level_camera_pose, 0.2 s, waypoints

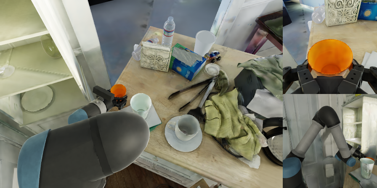R -110 767 472, 43 52 74, 87 0 -50, 69. Camera 822, 0 85 52, 100 0 0
R472692368543552574587500450069

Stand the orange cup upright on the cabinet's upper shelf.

R472688368543552574587500450029
